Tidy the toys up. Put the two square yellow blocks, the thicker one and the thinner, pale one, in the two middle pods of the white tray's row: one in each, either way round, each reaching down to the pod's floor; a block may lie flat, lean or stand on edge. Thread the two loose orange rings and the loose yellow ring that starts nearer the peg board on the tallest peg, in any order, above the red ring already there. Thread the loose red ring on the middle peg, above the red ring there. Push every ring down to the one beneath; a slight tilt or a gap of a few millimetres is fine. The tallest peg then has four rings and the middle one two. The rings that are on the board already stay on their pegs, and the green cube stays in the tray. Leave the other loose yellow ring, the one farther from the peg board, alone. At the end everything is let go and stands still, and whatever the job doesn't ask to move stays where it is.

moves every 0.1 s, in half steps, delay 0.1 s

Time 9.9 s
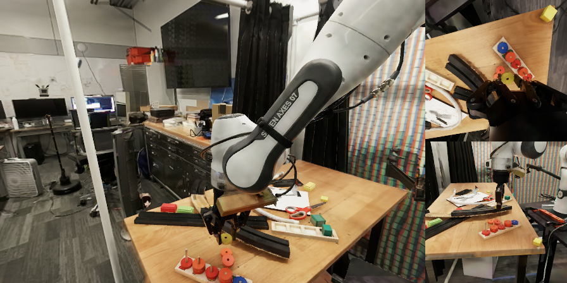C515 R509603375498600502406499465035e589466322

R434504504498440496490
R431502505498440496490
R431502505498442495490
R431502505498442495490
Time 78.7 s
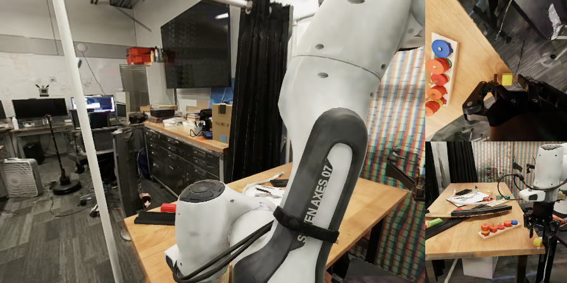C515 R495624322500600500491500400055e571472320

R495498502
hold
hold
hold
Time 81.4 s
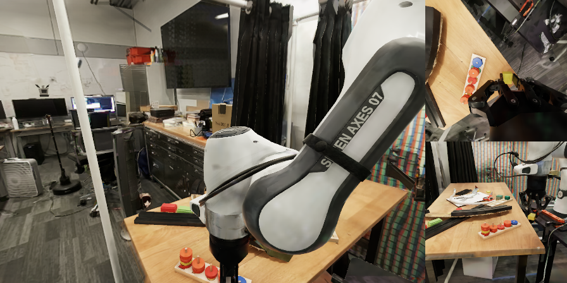C515 R509604335501600501490501401026e596464308

R572498548
R570498547
R571496549500502504490
R579496559
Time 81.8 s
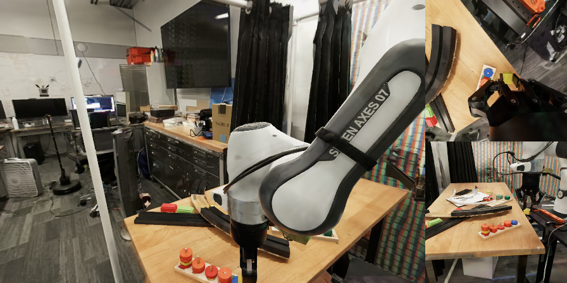C515 R520604343502600500488500401026e602463307

R565496548
R566496549500502504490
R570496551
R579498559500502504490
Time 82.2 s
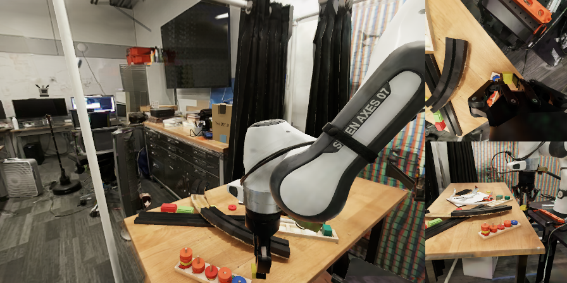C515 R528604351502600500486500401026e606463305

R566498549
R570496551
R573496553503500502490
R583498561
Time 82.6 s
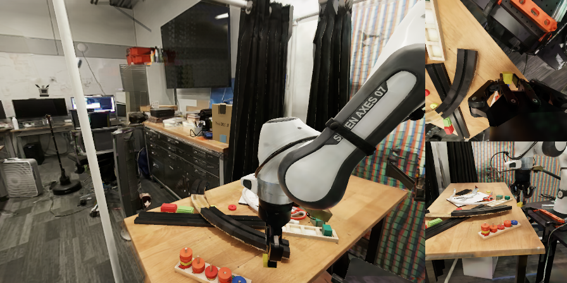C515 R537604358501600499484499401026e610463305

R568498550503500502490
R570498551
R572498552502500501490
R581498560
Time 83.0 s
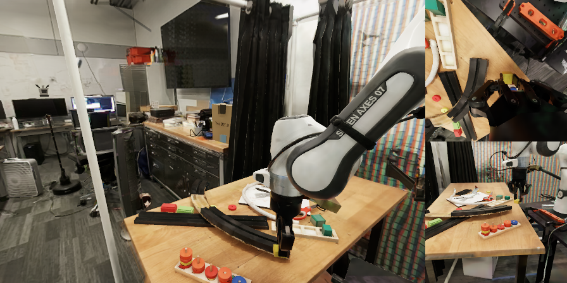C515 R546604366500600499482499402026e612464304

R567498547502500501490
R569498548
R570498551502500501490
R579498559502500501490
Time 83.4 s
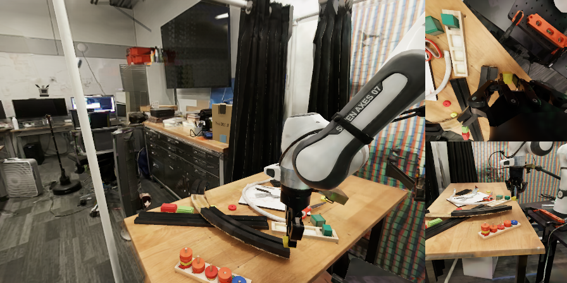C515 R554604373501600499480499402026e613464304

R565498548
R565498551502500501490
R567496556
R574496565502500501490
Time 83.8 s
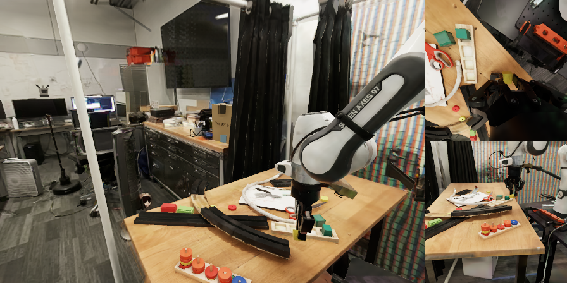C515 R565604381500600499478499402026e614464305

R561498555
R563502559503500499490
R567504561501500498490
R573506569
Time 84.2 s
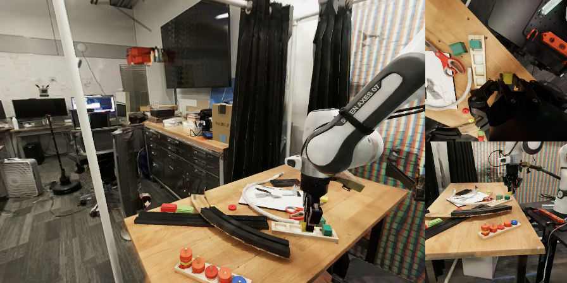C515 R573603388499600500476499403026e615464306

R562506558
R560520561501500498490
R560532564
R563540568
